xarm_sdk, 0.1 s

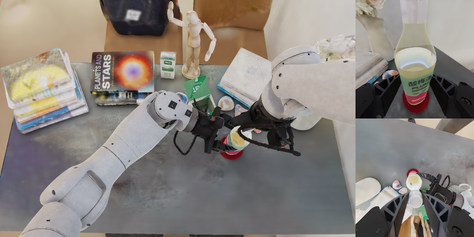R 352 -193 251, 1 4 -100, -18 98 4, 29. L 352 -188 99, -24 -87 -43, -97 26 0, 60. Camera 150 1 866, 34 -1 -94, 0 -100 1
right.set_servo_cartesian([352.3, -193.0, 250.9, 177.7, 1.1, -169.6])
right.set_gripper_position(278)
left.set_servo_cartesian([352.0, -188.3, 99.4, -180.0, -64.8, -105.2])
left.set_gripper_position(572)

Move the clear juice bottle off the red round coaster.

right.set_servo_cartesian([351.3, -191.3, 243.7, 180.1, 0.0, -165.0])
right.set_gripper_position(158)
left.set_servo_cartesian([351.9, -188.2, 99.2, -180.0, -64.8, -105.1])
left.set_gripper_position(389)
